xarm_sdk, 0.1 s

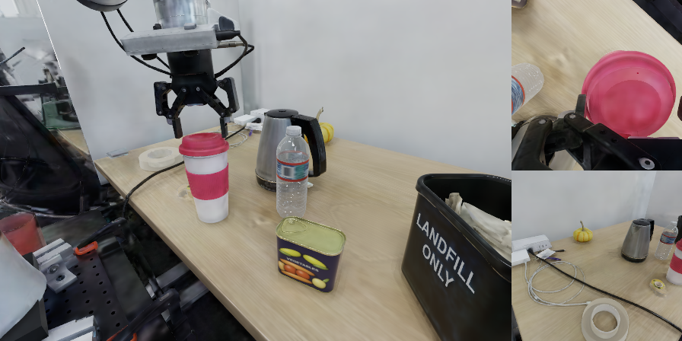R 360 2 180, -4 -8 -100, -64 77 -4, 89. Camera 133 -412 336, 59 68 -45, 74 -67 -3
arm.set_servo_cartesian([359.7, 2.0, 179.7, -177.9, -4.5, -140.5])
arm.set_gripper_position(850)

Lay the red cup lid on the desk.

arm.set_servo_cartesian([361.3, 2.3, 170.9, -178.3, -4.9, -140.5])
